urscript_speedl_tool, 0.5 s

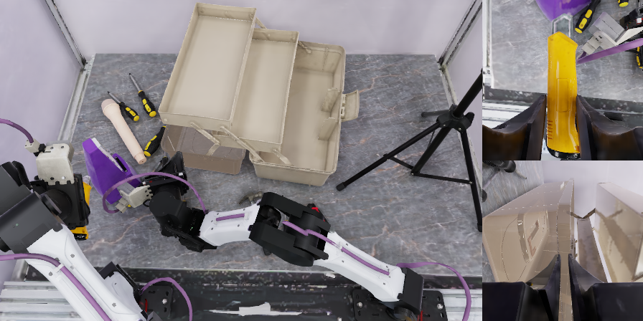R -184 859 502, -24 6 97, 2 -100 6, 10. L -346 735 314, -4 77 64, 100 0 7, 28. Camera 962, -2 87 50, 100 3 0

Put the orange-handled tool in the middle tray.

speedl(in_tool([0.000, -0.009, 0.000, 0.00, 0.00, -0.02]), a=5) # right
rq_move(151) # right
speedl(in_tool([0.046, -0.008, -0.024, -0.10, 0.02, -0.03]), a=5) # left
rq_move(255) # left
